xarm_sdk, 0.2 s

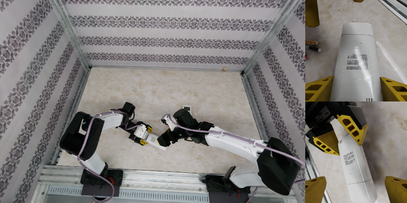R 193 10 104, 8 67 -73, 72 -55 -42, 73. L 200 89 53, -22 -79 -58, -91 39 -17, 53. Camera -88 45 872, 53 3 -85, 5 -100 -1
right.set_servo_cartesian([193.2, 9.7, 103.9, -150.2, -32.4, 35.9])
right.set_gripper_position(664)
left.set_servo_cartesian([200.4, 89.0, 52.7, -163.2, -52.9, -126.5])
left.set_gripper_position(484)

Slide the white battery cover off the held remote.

right.set_servo_cartesian([168.0, 7.2, 101.9, -166.4, -33.7, 51.4])
right.set_gripper_position(660)
left.set_servo_cartesian([173.1, 100.9, 40.1, -181.2, -55.8, -111.3])
left.set_gripper_position(348)
